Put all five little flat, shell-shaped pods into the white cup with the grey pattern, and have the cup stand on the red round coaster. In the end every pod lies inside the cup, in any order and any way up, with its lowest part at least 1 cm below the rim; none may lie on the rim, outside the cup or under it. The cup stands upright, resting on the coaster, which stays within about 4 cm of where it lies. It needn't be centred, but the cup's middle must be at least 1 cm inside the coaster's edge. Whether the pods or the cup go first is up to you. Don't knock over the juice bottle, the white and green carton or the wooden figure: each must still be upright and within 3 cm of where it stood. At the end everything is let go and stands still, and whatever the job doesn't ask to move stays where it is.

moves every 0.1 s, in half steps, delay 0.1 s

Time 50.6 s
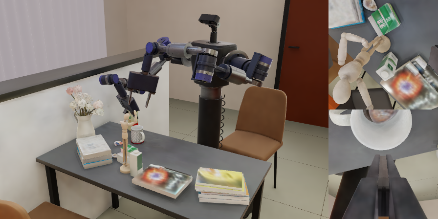C519 R455677709535589528438500578000e458641760 L463633647476597494594524524090e548556596

R474540453485500519500e503506502
R461552433478500526500e507512504
R451558419473498533500e508514506
R444556407470496538500e507516507
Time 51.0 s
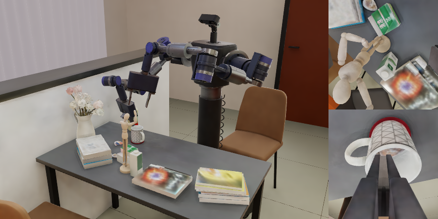C519 R448686698521597516438501578000e459642761 L463633647476597494594524524090e548556596

R441546398466494540500e507516507
R440534395466492540500e508516506
R448522398468490536500e508514506
R457510406470488533500e508512506
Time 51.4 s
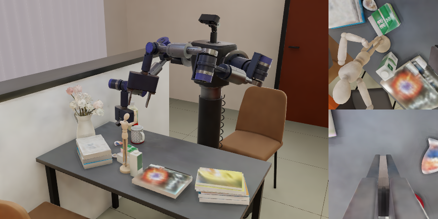C519 R436695676492599491434501575000e460646762 L463633647476597494594524524090e548556596

R467500420474488528500e507512504
R480496441481490521500e505508503
R490496464489494512500e502504501
R497498486e501500498
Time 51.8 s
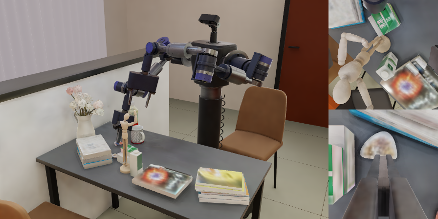C519 R429695661475593474428501570000e461648763 L463633647476597494594524524090e548556596

hold
hold
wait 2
R498512496
R494522494
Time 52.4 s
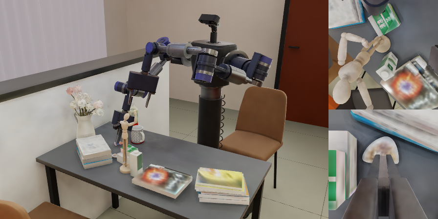C519 R429695659474593473428500569000e461648763 L463633647476597494594524524090e548556596

R496526492
R496528492
R496528492
R494524494
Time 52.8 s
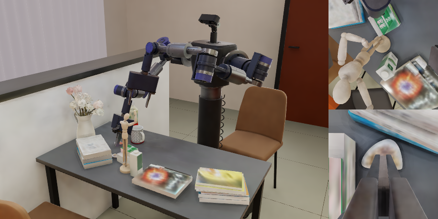C519 R428700658474593472428501569000e462648763 L463633647476597494594524524090e548556596

R494524494e516504494
R496526492e519504493
R497528493
R494526494
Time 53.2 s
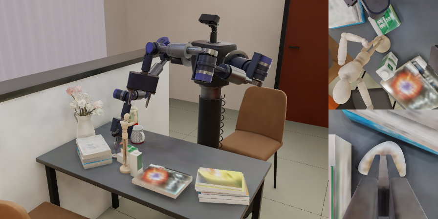C519 R427706656474593473428500569000e465648762 L463633647476597494594524524090e548556596

R496526492
R496524492
R496520492
R493516493
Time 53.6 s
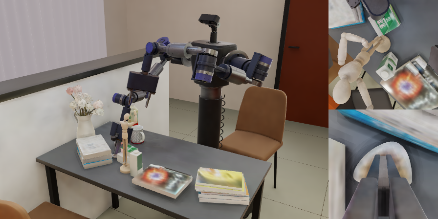C519 R426712655475593473428500569000e465648761 L463633647476597494594524524090e548556596

R496512495
R498508499
R500506500
R500506500
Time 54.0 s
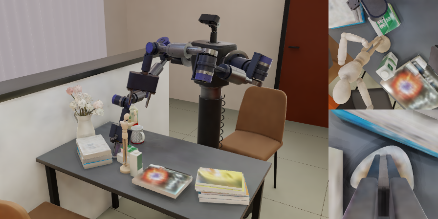C519 R425713654474593472428500569000e466647760 L463633647476597494594524524090e548556596

R500504500
Re511502498
R502502511e510512507
R507504522
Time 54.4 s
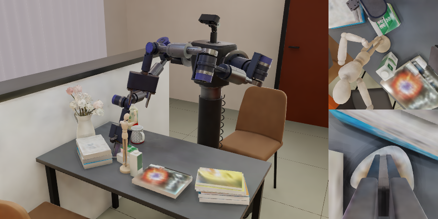C519 R425713653474592472427500569000e466648760 L463633647476597494594524524090e548556596

R505502525
R503502524
R502502526
R503504524
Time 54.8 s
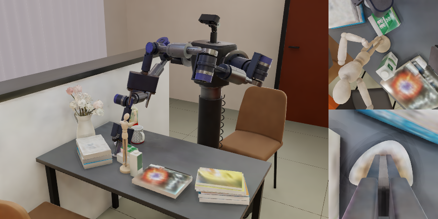C519 R427713658474592472427500568000e467652764 L463633647476597494594524524090e548556596

R503504524
R502502526
R502502526
R500502524
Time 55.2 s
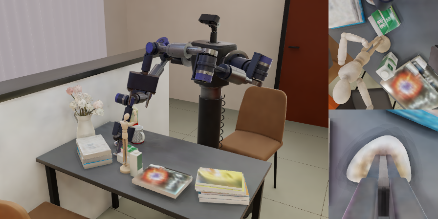C519 R428713662474592472427500568000e467656768 L463633647476597494594524524090e548556596

R500502514
R500500514
R500500517
R499502516
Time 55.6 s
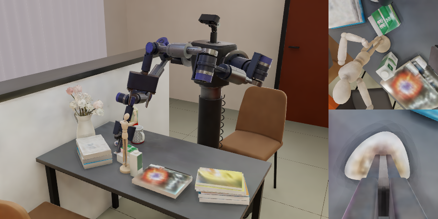C519 R429714666474592472427500568000e468659771 L463633647476597494594524524090e548556596

R497500508
hold
R497488501
R497476501
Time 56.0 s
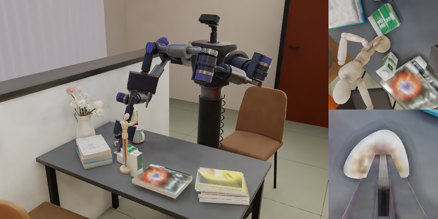C519 R429714667474593472427500568000e468660773 L463633647476597494594524524090e548556596

R497480501
R505480503500502500540
R511478509500502500540
R512478511500500500540
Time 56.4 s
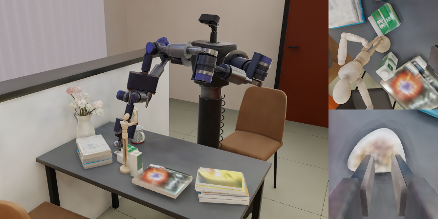C519 R430710668475593473427500569027e467660772 L463633647476597494594524524090e548556596

R507484507500500500539
R501494503500500500525
R499498502500500500505
R497498501
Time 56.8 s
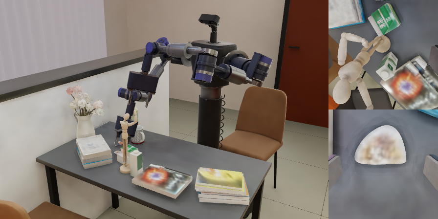C519 R432707669475593473427500569077e468660773 L463633647476597494594524524090e548557596

R498500499
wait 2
L571592519502504475500e490538493
L725736552507512428500e477606484
L679680538507508442500e483584489
L645614528505506457500e490566493
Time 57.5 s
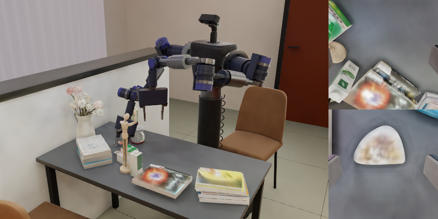C519 R432707670475593473427500569077e467660773 L488660653504600498598496520090e546567594

L589562519502504475500e496538495
L533524505502502489500
hold
hold
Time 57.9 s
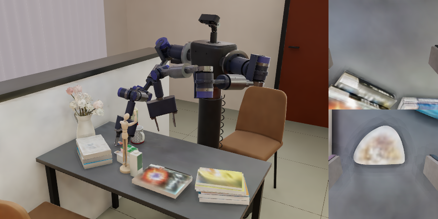C519 R432707670475593473427500569077e467660773 L503671656519598499597481517090e544574594

hold
hold
R500488500500500500490
R500476500500500500490
R500484500
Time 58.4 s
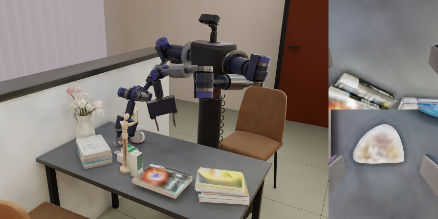C519 R432706670475593473427500569069e467660773 L503671656519598499597481517090e544574594

R500494500
hold
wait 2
R498500499498504499500e500500500
R498502496499512497500e499492490
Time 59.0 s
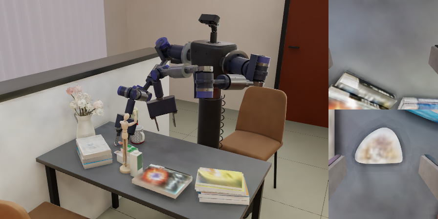C519 R432705670475593473428500569068e467659772 L503671656519598499597481517090e544574594

R497502491502524494500e497478476
R496498488503534492500e495466465
R496496485503540492500e495460458
R495494487503546492500e497454455
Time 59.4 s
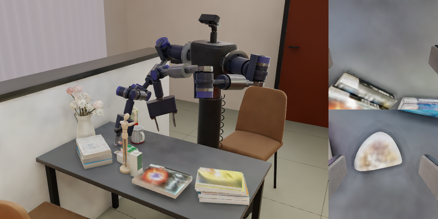C519 R430705669474594479444503583068e466654767 L503671656519598499597481517090e544574594

R492490490504550493500e498448453
R491486492503552495500e498446453
R491484496503550499500e499448458
R493484500503544502500e500454464
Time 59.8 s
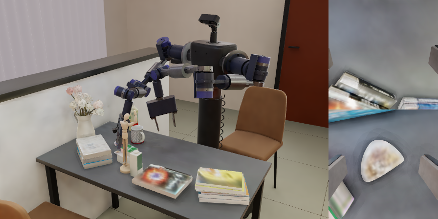C519 R428703667473596492479502598068e465644758 L503671656519598499597481517090e544574594

R493482500502538501500e503458471
R494486501502528501500e503468478
R496492502502516501500e502480487
R499496502499506502500e501494496
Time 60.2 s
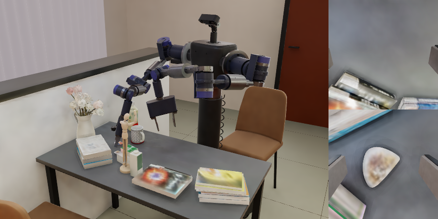C519 R427701668472596501504500600068e466636752 L503671656519598499597481517090e544574594

hold
hold
hold
hold
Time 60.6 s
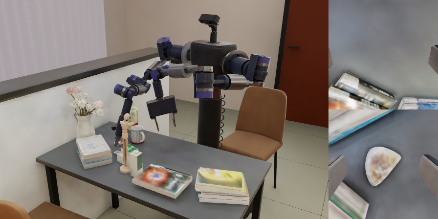C519 R428700667471596500505501600068e466636752 L503671656519598499597481517090e544574594

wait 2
R497524498e505498496
R494566498e511504498
R496576502e513506499
R499540502e507500497
R500510500
